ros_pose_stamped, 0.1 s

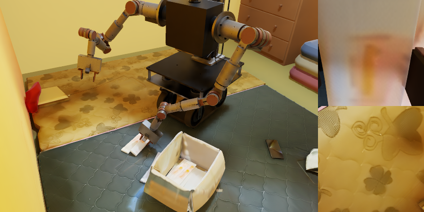R 460 -452 359, 29 -1 -96, 61 -77 20, 72. L 392 -11 30, 8 -43 -90, 17 -88 44, 51. Camera 1320 938 1210, -62 -55 -56, -66 75 0
right_pose: {position: {x: 0.4598, y: -0.4515, z: 0.3593}, orientation: {x: 0.930, y: 0.337, z: 0.138, w: 0.056}}
right_gripper: {position: 0.0720}
left_pose: {position: {x: 0.3915, y: -0.0112, z: 0.0298}, orientation: {x: 0.970, y: 0.092, z: 0.023, w: 0.224}}
left_gripper: {position: 0.0513}

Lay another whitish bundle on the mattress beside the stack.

right_gripper: {position: 0.0714}
left_pose: {position: {x: 0.3913, y: -0.0110, z: 0.0298}, orientation: {x: 0.970, y: 0.092, z: 0.022, w: 0.224}}
left_gripper: {position: 0.0482}
